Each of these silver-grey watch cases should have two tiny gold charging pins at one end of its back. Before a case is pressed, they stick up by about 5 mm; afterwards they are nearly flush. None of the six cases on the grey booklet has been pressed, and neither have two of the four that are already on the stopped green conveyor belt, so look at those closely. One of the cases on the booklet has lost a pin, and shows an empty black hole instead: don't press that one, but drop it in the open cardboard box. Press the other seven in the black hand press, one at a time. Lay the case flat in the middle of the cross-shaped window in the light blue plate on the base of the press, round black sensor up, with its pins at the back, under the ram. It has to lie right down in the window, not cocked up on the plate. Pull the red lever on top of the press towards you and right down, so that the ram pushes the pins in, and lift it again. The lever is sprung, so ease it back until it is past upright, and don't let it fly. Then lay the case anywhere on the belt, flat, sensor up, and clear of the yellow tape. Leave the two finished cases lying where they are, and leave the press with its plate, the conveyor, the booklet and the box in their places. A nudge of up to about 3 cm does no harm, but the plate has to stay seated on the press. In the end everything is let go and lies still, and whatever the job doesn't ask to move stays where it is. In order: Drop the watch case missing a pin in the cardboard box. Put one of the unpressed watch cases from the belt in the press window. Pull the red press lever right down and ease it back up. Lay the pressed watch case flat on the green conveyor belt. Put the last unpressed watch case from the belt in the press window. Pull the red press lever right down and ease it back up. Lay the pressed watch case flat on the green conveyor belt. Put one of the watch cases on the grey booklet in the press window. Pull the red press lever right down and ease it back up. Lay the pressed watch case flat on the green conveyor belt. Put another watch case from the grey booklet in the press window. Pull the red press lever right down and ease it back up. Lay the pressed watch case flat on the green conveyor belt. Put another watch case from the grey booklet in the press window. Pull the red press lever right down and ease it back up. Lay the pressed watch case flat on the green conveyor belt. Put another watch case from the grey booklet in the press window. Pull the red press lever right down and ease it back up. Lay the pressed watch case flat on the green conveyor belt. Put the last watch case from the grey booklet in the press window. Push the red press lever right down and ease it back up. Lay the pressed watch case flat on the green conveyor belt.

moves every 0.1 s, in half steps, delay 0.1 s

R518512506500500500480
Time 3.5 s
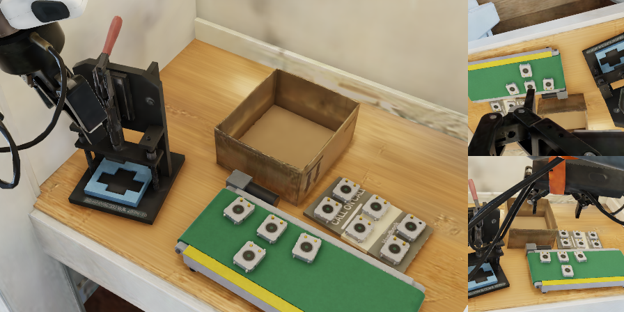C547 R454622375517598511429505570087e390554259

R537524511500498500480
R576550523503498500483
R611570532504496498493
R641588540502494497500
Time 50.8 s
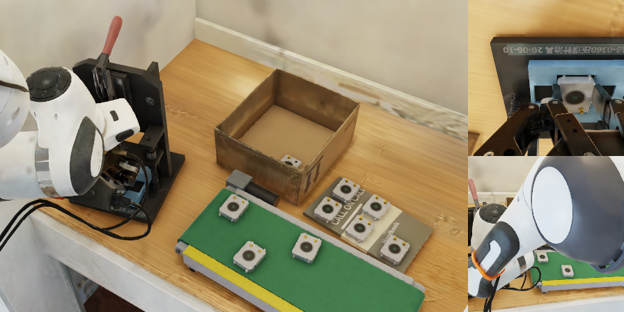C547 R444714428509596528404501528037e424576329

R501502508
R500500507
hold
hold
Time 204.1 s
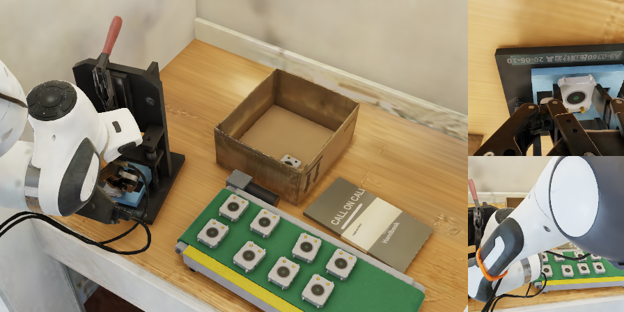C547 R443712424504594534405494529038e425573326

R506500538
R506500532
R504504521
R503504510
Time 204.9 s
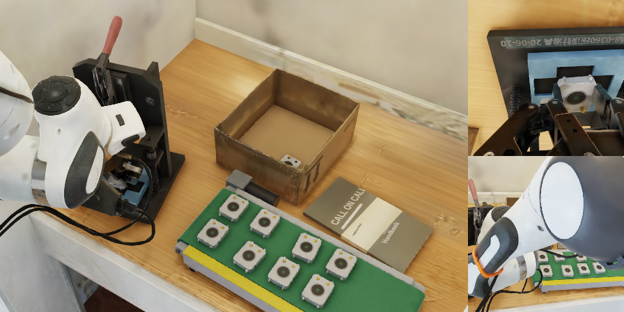C547 R444712430505593536404494529038e425575328

R498498496
R498498496
R498498496
R498498496
R499498494
R499498494
R498500496
R498502496498500496490
R498506496
R497508498498500493490
R497510498
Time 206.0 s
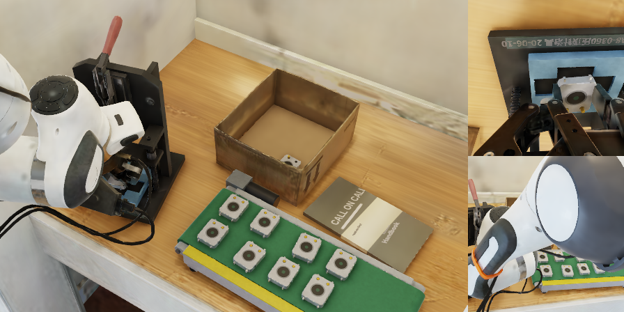C547 R444712429507593535404496529038e424575329

R498514499
R500514500
R501512498
R503510500
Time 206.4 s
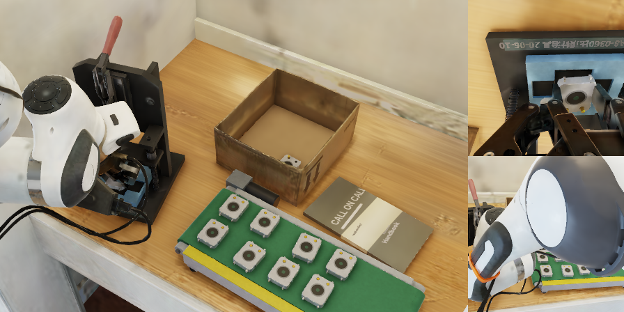C547 R443713429508593535404497529038e422575330

R502508501
R502508501
R502508501
R500508503
R500506503
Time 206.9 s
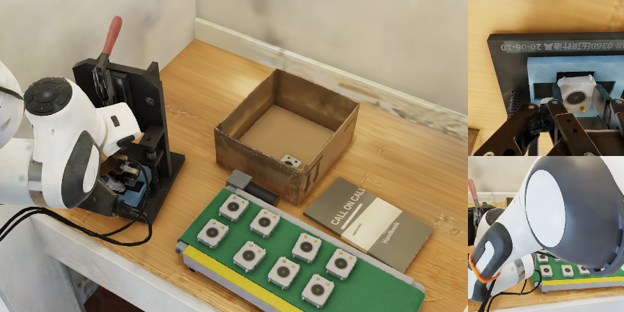C547 R444714429508594535404498529038e422575330

hold
hold
hold
hold
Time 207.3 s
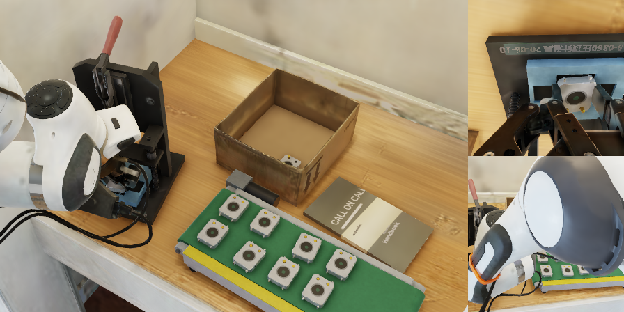C547 R443714429508593535404497529038e422576330

hold
R502498501500500500518
R502498501500500500518
R502496501500500500518
R502496501500500500510
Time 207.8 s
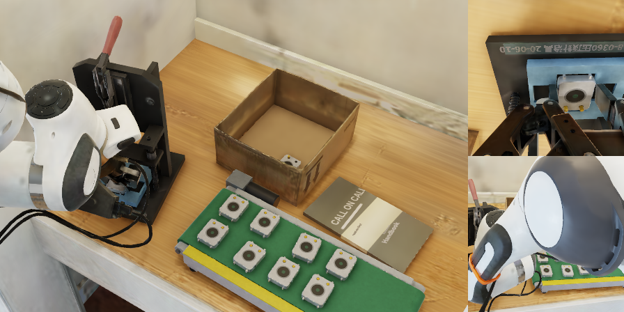C547 R444714429508593535404497529049e422576330

hold
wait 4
R498488493
R497476488
R492452471496500499500
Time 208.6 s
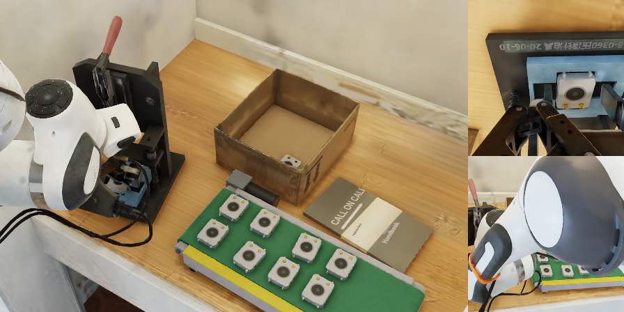C547 R444714430508593535404497529055e422575330

R487434455492500501500
R480398434487500500460
R476368423486500499460
R475338431487500500460
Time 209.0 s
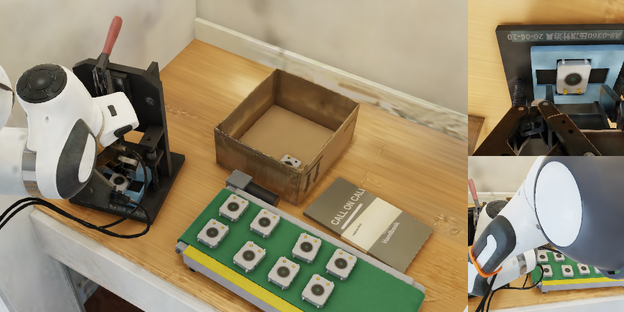C547 R444705428509594534404499529047e420570324

R478320440492500501466
R483314454493500502476
R485318463495500504485
R491326483495498504500
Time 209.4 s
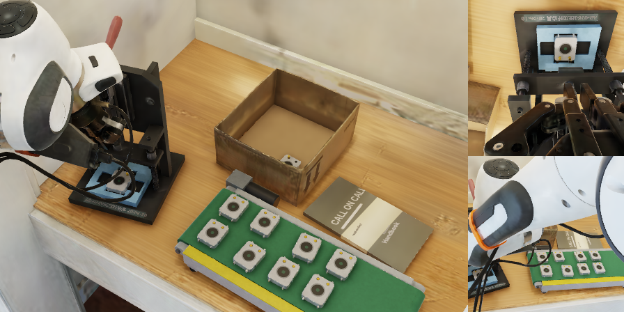C547 R443678424511594531405501530011e415559307

R495332506494496505500
R504344541495496506500
R510354569495494506500
R517372596495494506500
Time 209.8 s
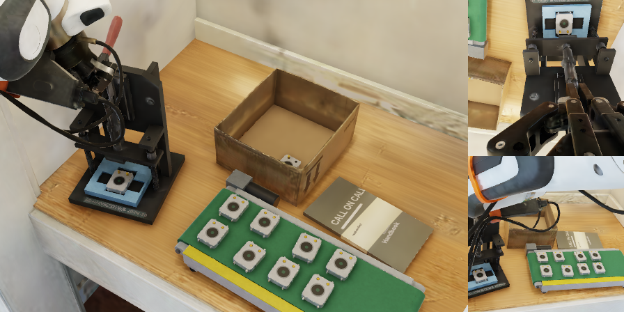C547 R444651425513594531405502531008e411555296

R521386617495494509500
R522416633495494509500
R523442641495494509500
R521482637495492509500
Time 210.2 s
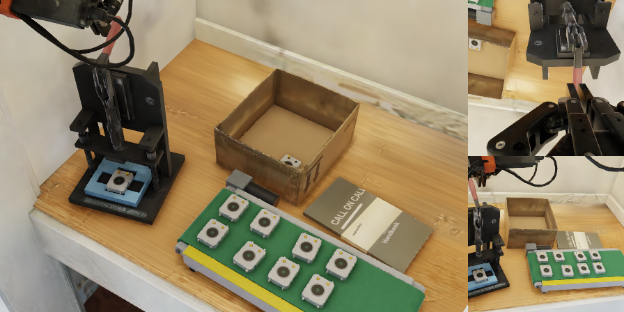C547 R450629441513594531405503532008e414558304

R519512633495492509500
R512542605494492508500
R505558582494492508500
R499568554495492506500
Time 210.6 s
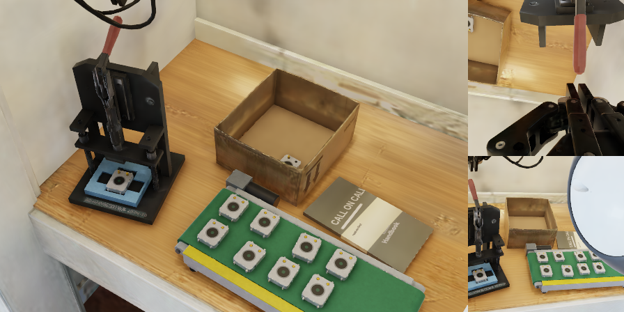C547 R454632455512594531405502532008e418565317

R493570535496492505500
R489564524498492506500
R489558521500492503500
R485540503502492504500
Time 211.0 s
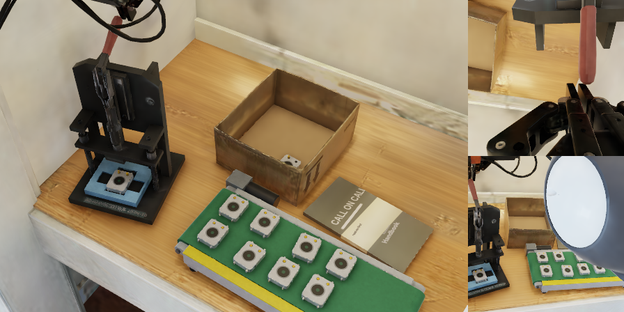C547 R455641458511595528405501532008e420569323

R480526487502492504500
R474500462500494503500
R468476443500494503500
R461458417500494503500
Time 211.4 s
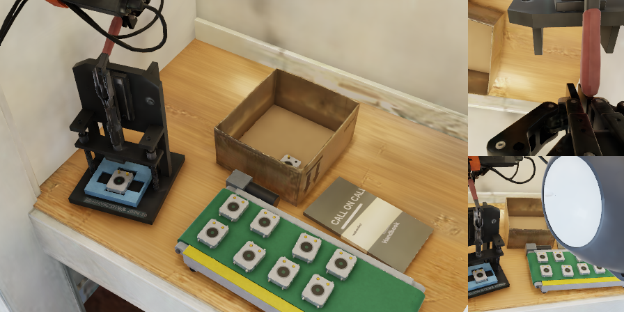C547 R454643458511595530405501531008e419568321

R454452392498494503500
R446466370496494505500
R443482358494494505500
R442504352492494507500
